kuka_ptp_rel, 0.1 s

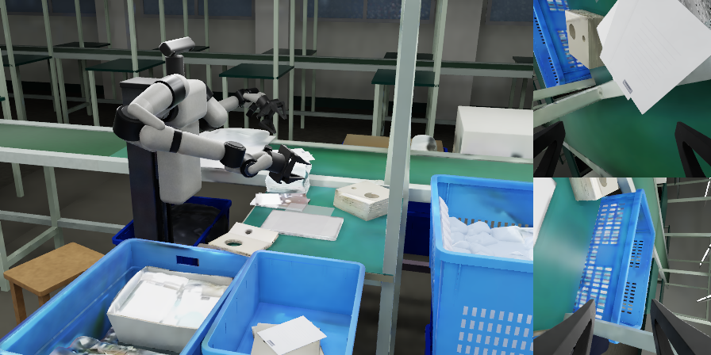R joints -36 80 -44 -123 -20 -15 -6, 483 -134 261, 62 69 -37, 32 21 92, 43. L joints 57 44 92 -112 27 -64 -86, 198 449 235, 70 -32 -64, -59 26 -77, 89. Camera 934 -1643 812, -33 88 -34, 94 35 0

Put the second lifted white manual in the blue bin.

R: GRIP(44.5)
L: PTP_REL {A1 -0.28, A2 -0.45, A3 -0.69, A4 0.58, A5 -0.27, A6 -0.71, A7 0.34}
L: GRIP(86.9)
